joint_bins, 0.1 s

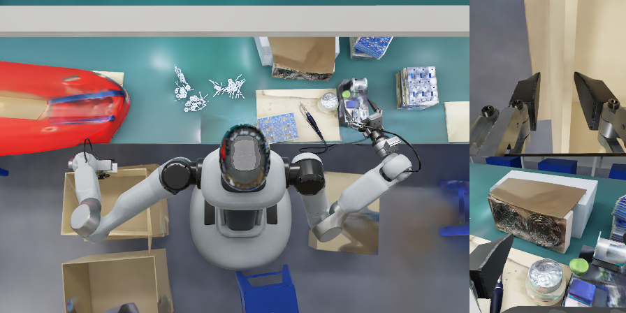R joints -92 72 104 117 24 -30 -81, 296 -449 224, 89 37 -26, 39 -92 0, 98. L joints 135 -30 -67 -86 25 -22 47, 66 647 -167, 0 0 -100, -100 -5 0, 34. Camera -121 24 1600, 15 0 -99, 0 -100 0

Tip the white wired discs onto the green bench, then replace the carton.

128 128 128 128 128 128 128 255 134 126 119 124 126 127 134 100
